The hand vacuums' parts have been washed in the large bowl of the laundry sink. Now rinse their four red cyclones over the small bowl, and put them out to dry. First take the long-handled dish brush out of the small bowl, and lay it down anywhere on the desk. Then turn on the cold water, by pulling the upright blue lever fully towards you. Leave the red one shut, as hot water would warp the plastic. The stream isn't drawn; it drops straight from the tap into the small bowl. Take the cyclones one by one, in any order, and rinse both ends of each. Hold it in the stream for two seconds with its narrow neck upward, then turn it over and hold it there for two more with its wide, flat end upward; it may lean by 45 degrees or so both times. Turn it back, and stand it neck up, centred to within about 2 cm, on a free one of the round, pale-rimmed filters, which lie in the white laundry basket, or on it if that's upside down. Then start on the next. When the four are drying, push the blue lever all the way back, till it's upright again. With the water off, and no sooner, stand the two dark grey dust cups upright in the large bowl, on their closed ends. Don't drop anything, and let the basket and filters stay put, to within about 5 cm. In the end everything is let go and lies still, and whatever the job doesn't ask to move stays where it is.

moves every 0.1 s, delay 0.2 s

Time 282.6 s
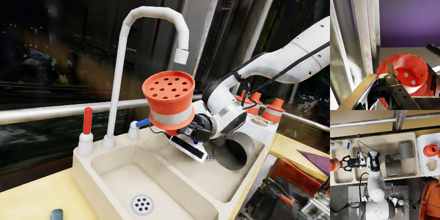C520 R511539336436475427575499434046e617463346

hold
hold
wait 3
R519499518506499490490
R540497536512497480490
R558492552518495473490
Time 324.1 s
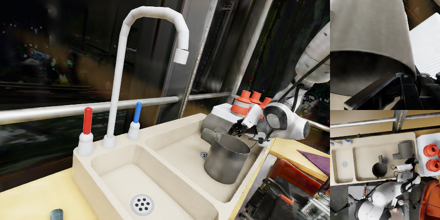C520 R613578460461545580551439560008e616457340

hold
hold
hold
hold
hold
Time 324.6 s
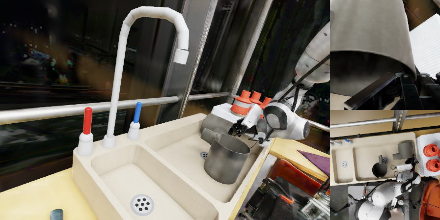C520 R613578460460545580551438560008e616457340

R501502500
R500502500
R500502500
R500502500
R500502500
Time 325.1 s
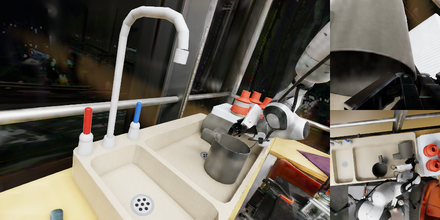C520 R613577460461545580551438559008e616457340

R500502500
R500502500
R500502500
R500502500
R500502500
R503491496496498495493
R506479493492496490493
R508471489487493484493
R510464487485493482493
R510463486484493480493
R508465486485494480493
R503468488486494480493
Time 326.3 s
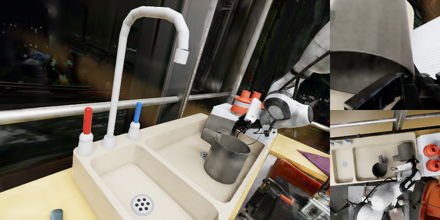C520 R615573458464560571536438570007e618452337

R499471489487494481493
R496474491487495480493
R495478493489496482494
R496482493492498486494
R495485491491499485494
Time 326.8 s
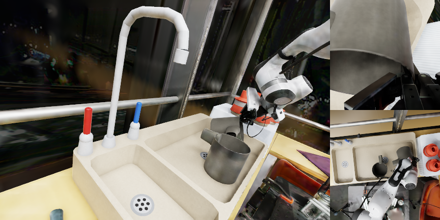C520 R615565454479582553509447585007e620446331

R495487489490499483494
R493490490489499480494
R489493492488499478494
R487495498489500477494
R486495505490500475494
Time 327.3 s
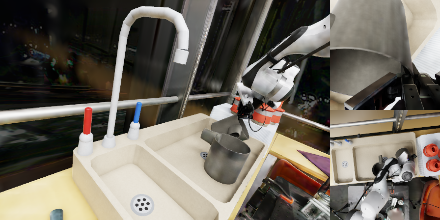C520 R611563449496591540492460591006e613447325

R484497511491501474494
R484498515491501473494
R483499519492502472494
R482500521492502471494
R482500522493502471494
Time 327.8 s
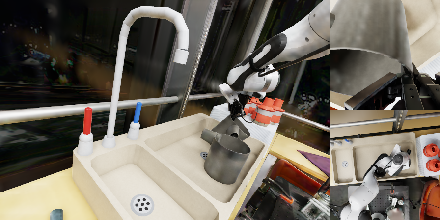C520 R604565447518595527479477595006e600457321

R483500524494502473494
R490496523497502479494
R493497522498503483494
R495497520498503486494
R495496517499503488494
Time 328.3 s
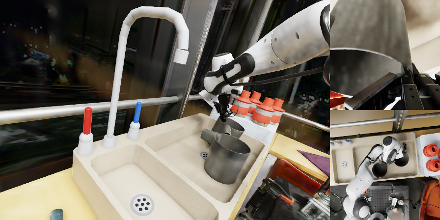C520 R596569450544588517473495596006e591475326

R496493515500503491494
R498494513501503493494
R499494511502503495494
R500494510502503497494
R501497508502503498494
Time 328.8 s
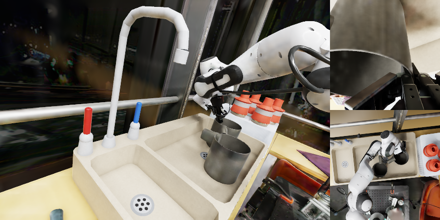C520 R594572452554583514473502596006e590484331

R502500507503503498494
R502502507503503498494
R502502507503503498494
R502502507503503498494
R502502507503503498494
R502502507503503498494
R502502507503503498494
R502502507503503498494
R502502507503503498494
R502502507503503498494
R502502507503503498494
R502502507503503498494
R502502506502503498494
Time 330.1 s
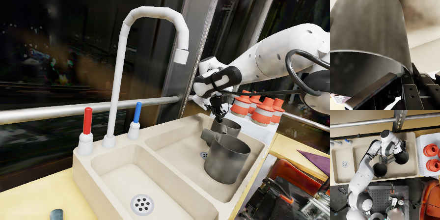C520 R594572453554583514473502596006e591485332

R503502505502502499494
R503502505502502499494
R503502504502502499494
R503502504502502499494
R503502504
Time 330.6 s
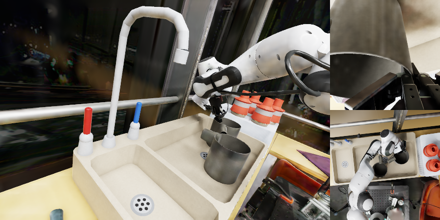C520 R594572453555583514474501596006e591486333

R503502504
R503502504
R503502504
R503502504
R503502503
R503502503
R503502503
R503502503501502499534
R503502503501502499534
R503501503501501499531
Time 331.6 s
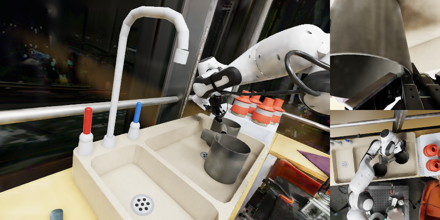C520 R594572454555583514474501597008e591486333

R499497504501500499521
R496491503501500500512
R495490502
R497492500
R500494498
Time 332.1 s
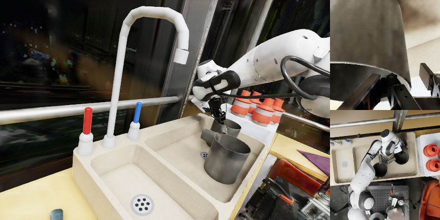C520 R595575455556581514475500597040e591488334

R502495496
R502496496
R502497496
R501498497
R501499498
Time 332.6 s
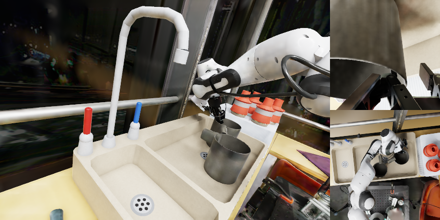C520 R594573455556582514475500597040e592487334

R501500498
R501501498
R501501499
R501501499
R501501499
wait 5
R496485499
R493469498
R491454497
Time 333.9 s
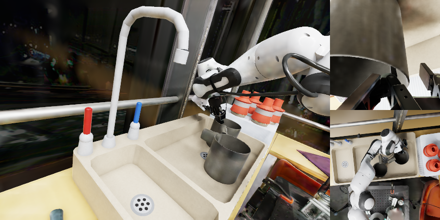C520 R594573454556582513476500597040e592486334

R489444496
R490438493498500502500
R491435491496499504500
R494444476491498508540
R497453461487497513540
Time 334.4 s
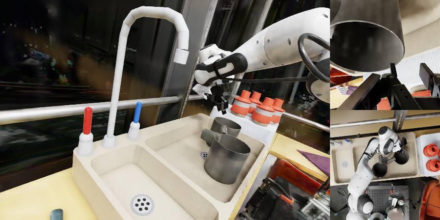C520 R592556453556582514476500597040e593478331

R499465452484497515540
R501475446483498516538
R500484452485498514529
R498488452486498515519
R497490451485498516510
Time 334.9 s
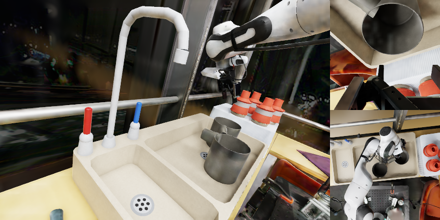C520 R592539441545589503473511596076e598463326

R496491456487498515500
R495489455486499516500
R495488456487499516500
R495488459488499515500
R495490471491499512500
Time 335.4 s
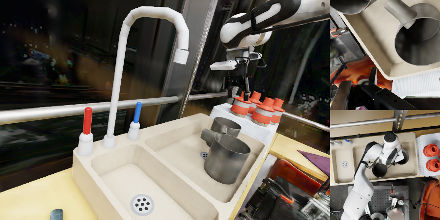C520 R593535426533594489468522592091e605451320

R494491475492500511500
R494493478493500510500
R494494480494500509500
R494494483495501508500
R494493486496501507500
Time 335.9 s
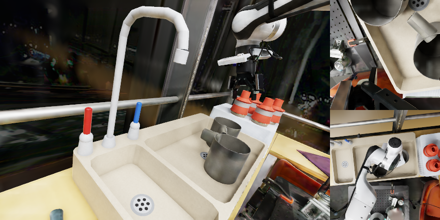C520 R593532414522595478463529588091e612443317

R495493488496501507500
R495494489497501507500
R495494490497501506500
R495494490497501506500
R495494493497501505500
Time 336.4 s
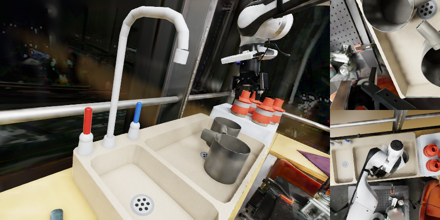C520 R593530410518595474461531587091e615440316

R495495497498501505500
R495496500499502504500
R495497501500502503500
R495498502500502503500
R495498502500502503500
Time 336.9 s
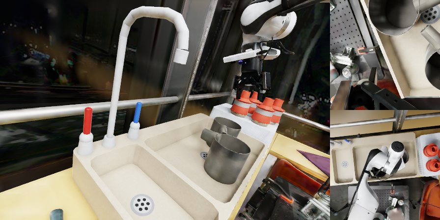C520 R593530407516595472460532586091e617439315

R496497502500502502500
R498498503
R499498503
R500498503
R500499502
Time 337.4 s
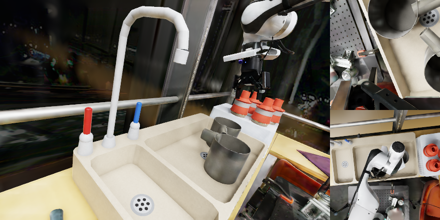C520 R591529407513595471460532586091e617439315

R499499502
R499499501
hold
hold
hold
hold
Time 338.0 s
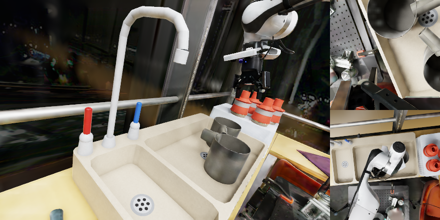C520 R591529408513595472460531586091e617439315

hold
hold
hold
hold
hold
hold
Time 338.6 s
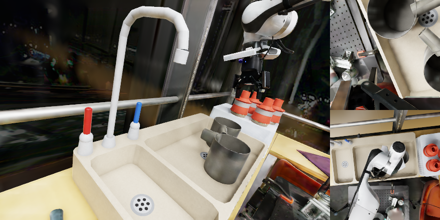C520 R591529408513595471461531587091e617439315

hold
hold
hold
hold
hold
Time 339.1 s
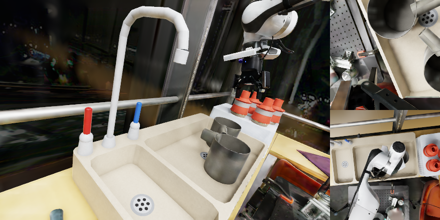C520 R591529408513595471461531587091e617439315

done
